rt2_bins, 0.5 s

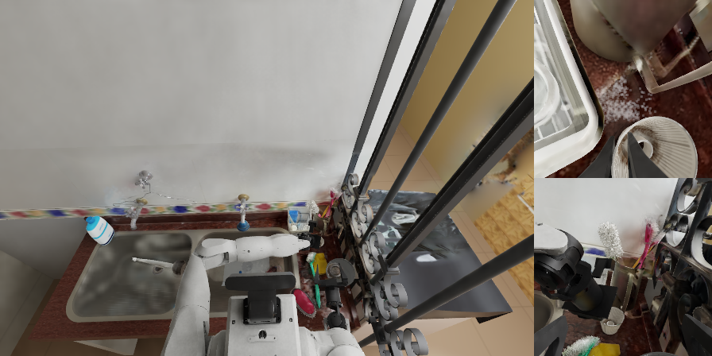R 335 -286 203, 100 -6 6, -7 -98 21, 89. L 552 -284 36, 46 -43 -78, -40 -88 25, 10. Camera -70 -20 1220, 68 -1 -73, -3 -100 -2

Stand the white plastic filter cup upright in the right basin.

0 128 128 128 128 128 128 2 119 133 167 128 128 128 255
